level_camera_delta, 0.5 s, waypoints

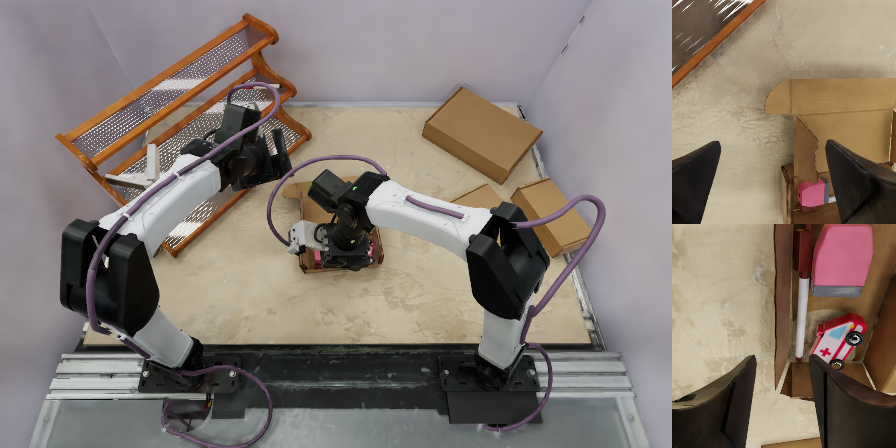R 38 785 346, -21 98 -7, -13 4 99, 44. L -144 708 516, 15 77 62, 95 -28 12, 86. Camera 861, 0 88 48, 100 -1 0

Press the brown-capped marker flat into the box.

R492531506503503502499 L500500500500500500501
